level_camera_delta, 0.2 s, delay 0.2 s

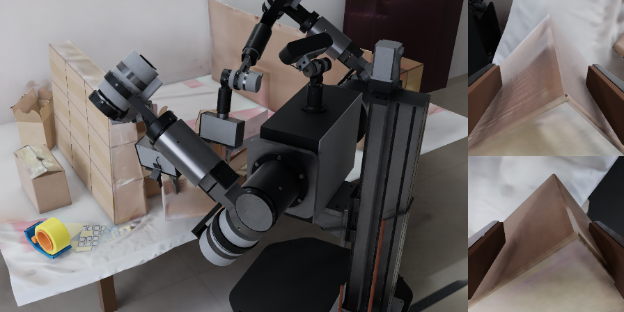R -52 1006 1656, -10 98 -17, 86 0 -51, 57. L -202 1005 1525, 11 98 17, -86 1 51, 57. Base. Head -22 47. Camera 1191, 0 51 86, 100 0 0

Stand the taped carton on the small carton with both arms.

R499410500500500500499 L499411501500500500499 B500500500
